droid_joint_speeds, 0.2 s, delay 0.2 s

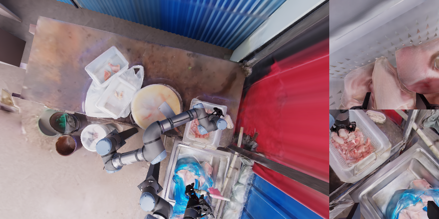R joints -73 -54 -112 -77 83 16, 376 -319 455, 46 1 -89, 0 -100 -1, 87. L joints -108 -153 -42 -78 106 -29, 783 -63 40, 4 27 -96, 18 -95 -26, 61. Camera 507 152 1364, 2 3 -100, 78 -63 -1

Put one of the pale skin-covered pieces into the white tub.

[0.00, 0.00, 0.00, 0.00, 0.00, 0.00, 0.00, 0.00, -0.01, 0.01, 0.00, 0.00, 0.00, 0.31]
